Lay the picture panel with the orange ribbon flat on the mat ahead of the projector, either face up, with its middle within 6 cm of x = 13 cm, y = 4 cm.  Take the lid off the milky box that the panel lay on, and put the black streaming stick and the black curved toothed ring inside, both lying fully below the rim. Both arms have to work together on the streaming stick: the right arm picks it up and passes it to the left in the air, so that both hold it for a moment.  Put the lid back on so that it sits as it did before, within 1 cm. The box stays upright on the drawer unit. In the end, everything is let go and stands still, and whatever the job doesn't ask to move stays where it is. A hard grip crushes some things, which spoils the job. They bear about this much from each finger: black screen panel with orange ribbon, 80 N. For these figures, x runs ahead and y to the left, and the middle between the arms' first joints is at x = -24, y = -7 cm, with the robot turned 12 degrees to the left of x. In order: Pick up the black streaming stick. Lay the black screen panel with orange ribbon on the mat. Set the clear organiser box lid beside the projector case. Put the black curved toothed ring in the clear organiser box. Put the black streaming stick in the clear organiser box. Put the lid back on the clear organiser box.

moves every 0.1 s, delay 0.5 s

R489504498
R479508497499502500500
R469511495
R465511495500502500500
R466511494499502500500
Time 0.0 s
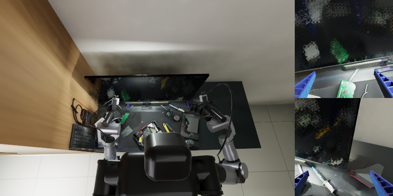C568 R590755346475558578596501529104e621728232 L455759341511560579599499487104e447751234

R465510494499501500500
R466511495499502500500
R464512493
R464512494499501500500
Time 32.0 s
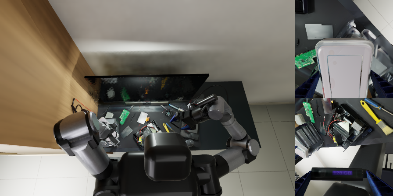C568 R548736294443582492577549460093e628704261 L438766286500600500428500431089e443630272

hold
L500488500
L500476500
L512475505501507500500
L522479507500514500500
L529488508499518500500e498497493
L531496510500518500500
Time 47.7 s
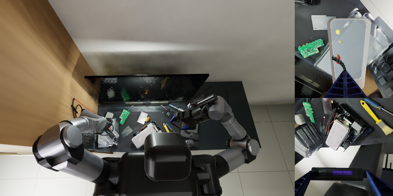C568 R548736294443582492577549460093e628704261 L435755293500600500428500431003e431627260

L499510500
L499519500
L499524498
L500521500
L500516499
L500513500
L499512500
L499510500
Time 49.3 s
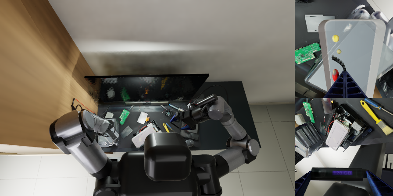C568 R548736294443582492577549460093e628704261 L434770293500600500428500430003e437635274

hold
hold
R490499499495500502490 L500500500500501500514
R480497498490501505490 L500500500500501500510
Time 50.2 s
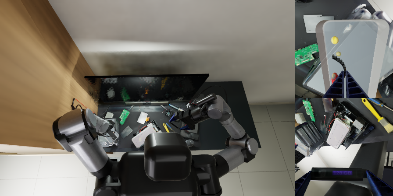C568 R544736294441579487575549456093e626705264 L434771293500600500428500431013e437635274

R479497498491502506490 L506469502503502497509
R478496497489502507490 L507467500502503496509
R477496498489501507490 L508466502503504496505
R478496499490501506490 L508465503503503496507
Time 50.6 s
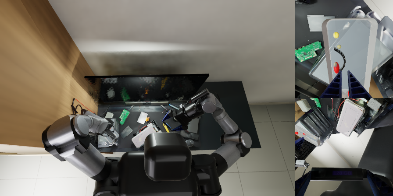C568 R532734293431567474568548444093e621709269 L435760293501600500427501432012e432630264

R477496498489502506490 L508465502503503496506
R477496498489502506490 L507465503504504496500
R478496498489502506490 L510466503504504495507
R477496498489502507490 L514467503504505494507
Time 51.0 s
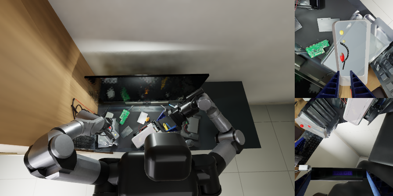C568 R523732292424556467562546436093e616714272 L437747293506600503424506435020e425626248

R478496498490502507490 L514468502504505495500
R477497498489502506490 L519472502505506493508
R476496498488502507490 L525474501506508492507
R479497497489501506490 L523479500505507493500
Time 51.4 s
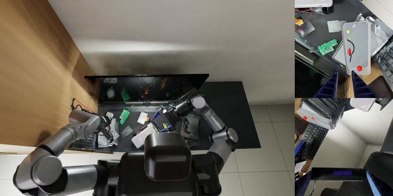C568 R514730292419544461556541428093e610719273 L441733293513599506421513440029e420626234

R477497498489502506490 L525483499506508492506
R473495498487502508490 L531485498506509490506
R480497497490501506490 L524489498504507493500
R478497498489502506490 L519492499504505494500
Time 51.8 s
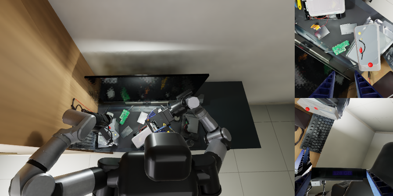C568 R504729291414529458550535421093e604725274 L449721294523597510418525448039e416628225

R471494499486503508490 L520492499504506494500
R467495496484502509490 L513495499502504496500
R469496497485502509490 L504499499
R481498498490502506490
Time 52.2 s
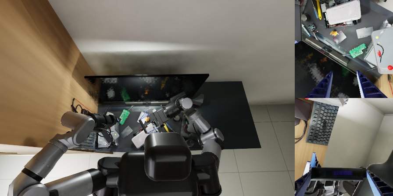C568 R495727290411514457546527415093e596731273 L460714293535593514417538459044e413632221

R485498499492502504490
R483497500491501505490
R483497498491501505490
R487499499493501504490
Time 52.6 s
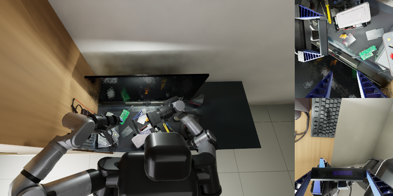C568 R482725290409494459540515410093e588737270 L465712293541590515417544465044e411634220

R492499500496501502490
R493499500497500502490e499499502
R493499500497500502490e500499502
R493501499497500501490
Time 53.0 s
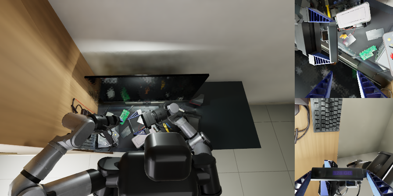C568 R476724289409483462537507407093e581740268 L465712293541590515417544465044e411634220

R494499499497501502490
R494499499497501502490
R494499500497501502490
R495499500497500501490e501498503
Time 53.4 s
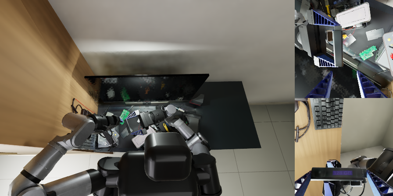C568 R473723289410478463537503407093e579742267 L465712293541590515417544465044e411634220

R497500500e503497504
hold
hold
hold
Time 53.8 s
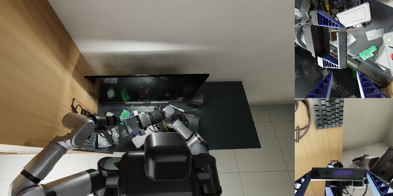C568 R470723289410474465536501407093e577742267 L465712293541590515417544465044e411634220

hold
L504509502
L507516504
L506513501
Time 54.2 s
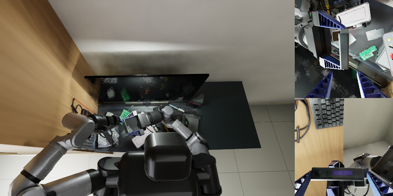C568 R470723289410474465536499407093e577741267 L465712293541590515417544465044e410634221

L505511501
L504511503
L504510501
L503508501
L503507501
L502506501
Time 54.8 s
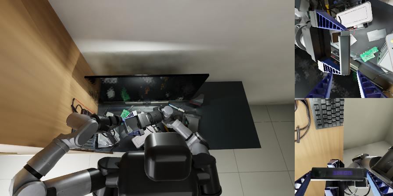C568 R470723289410474466536499407093e577741267 L467717294541590516417544465044e410634224

L502505501
L502506501
L503506501
L502504500
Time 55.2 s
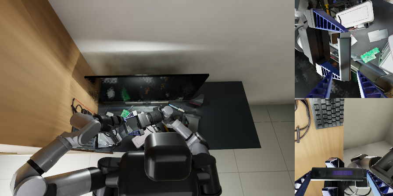C568 R470723289410473466536499407093e577741267 L469721295541590515417544465044e410634227

L500501499500499500460
L499500500500499500460
L499500500500500500470
L500500501500500500481
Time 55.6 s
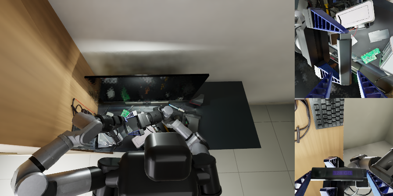C568 R470723289410473466536499407093e577741267 L470723295541590515417544465044e410634229

L500500501500500500481
L500499500500500500481
hold
hold
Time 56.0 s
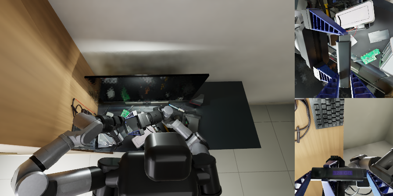C568 R470723289410473466536499407093e577741267 L469724295541590515418544464020e410633229

hold
hold
R500500500500500500514
R500500500500500500512
